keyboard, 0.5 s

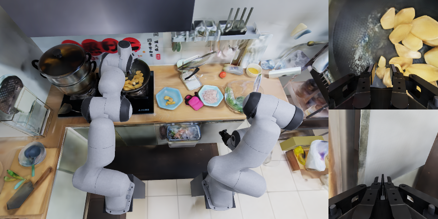R 417 1262 451, -19 71 68, 19 70 -68, 2. L -306 1025 865, -17 97 17, 56 24 -79, 29. Camera 1531, -2 88 47, 100 2 0

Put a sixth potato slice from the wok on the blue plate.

R> x2 L> d2
